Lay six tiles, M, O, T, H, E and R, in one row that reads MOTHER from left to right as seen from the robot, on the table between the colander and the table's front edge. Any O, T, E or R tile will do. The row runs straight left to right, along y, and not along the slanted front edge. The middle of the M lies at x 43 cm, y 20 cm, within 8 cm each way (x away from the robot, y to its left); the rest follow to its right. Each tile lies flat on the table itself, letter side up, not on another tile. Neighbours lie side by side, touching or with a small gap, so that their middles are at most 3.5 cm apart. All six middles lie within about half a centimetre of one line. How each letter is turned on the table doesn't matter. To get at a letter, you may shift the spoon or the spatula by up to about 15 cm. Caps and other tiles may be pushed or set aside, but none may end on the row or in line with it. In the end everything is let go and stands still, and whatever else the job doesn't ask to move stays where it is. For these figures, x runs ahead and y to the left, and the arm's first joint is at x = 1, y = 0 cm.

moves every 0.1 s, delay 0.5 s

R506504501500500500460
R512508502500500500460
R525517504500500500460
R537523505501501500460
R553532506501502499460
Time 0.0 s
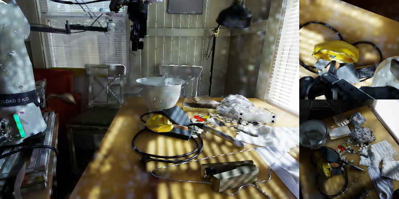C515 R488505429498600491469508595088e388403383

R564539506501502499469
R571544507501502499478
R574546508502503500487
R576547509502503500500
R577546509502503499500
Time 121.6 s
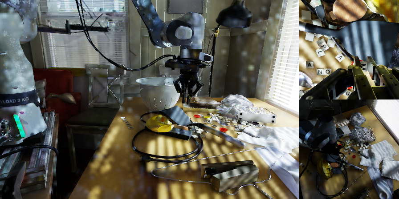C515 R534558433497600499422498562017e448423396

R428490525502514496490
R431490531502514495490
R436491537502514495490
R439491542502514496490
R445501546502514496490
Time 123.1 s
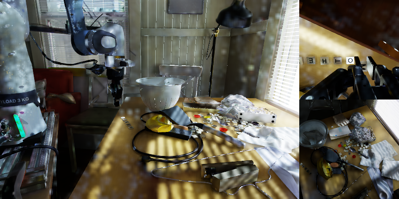C515 R461568450500600497459502591017e420408402

R514510518502498498490
R514508518502498498490
R514507517502498498490
R514506517502498498490
R513506516502498498490
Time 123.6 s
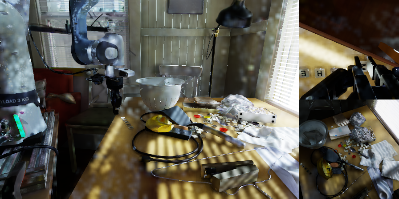C515 R461576450499600498460501592017e428412406

R513507516502498499490
R513507516502498499490
R511507514
R509507512
R508506510
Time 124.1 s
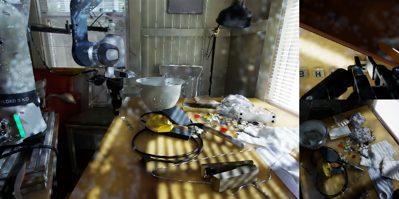C515 R461577450499600498460502592017e429413408

R508505510
R507505508
R505504506
R502503503
R501502501
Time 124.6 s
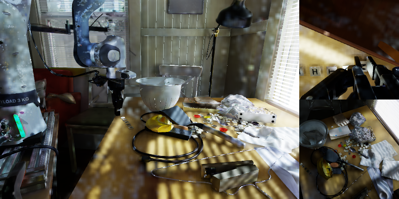C515 R462578452499600499459501591017e431414409

hold
hold
hold
hold
hold
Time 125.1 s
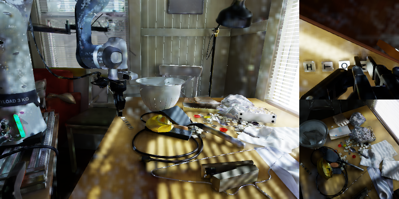C515 R464579454500600499458500591017e433416410

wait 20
R500501500500500500514
R500502500500500500509
R500502500500500500509
hold
R499502501
R499502501
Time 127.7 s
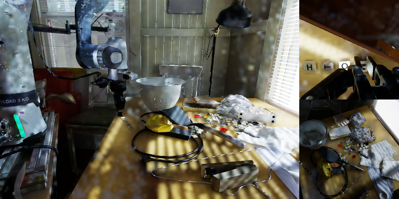C515 R464579454500600499458500591017e433416410

R500502501
R500501501
hold
hold
hold
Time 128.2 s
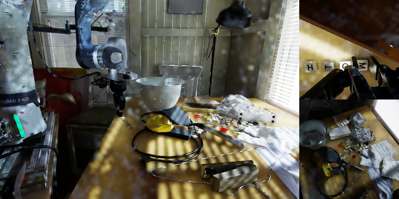C515 R464579454500600499458501591026e433416410

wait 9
R500495501
R500488501
R501473501
R502458499
R501439497
R499426495
R494427497
R489434500498498498500
R486455503498498498500
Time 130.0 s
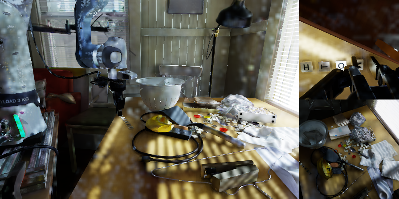C515 R464577456499600501459499591026e429414408

R485474505
R487488502
R489496499
R491497497
R493497497
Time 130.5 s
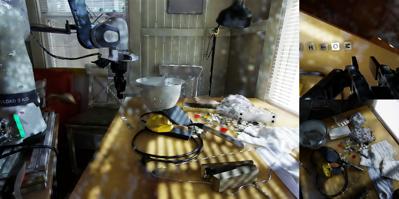C515 R464555460500600501459499591026e413406401

R493497497
R493497497
R494496498
R496496498
R498496499
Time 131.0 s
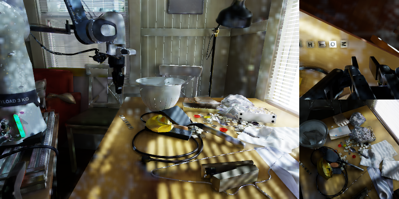C515 R463553462502600501458500591026e408405399

R499497498
R500498499
hold
hold
hold
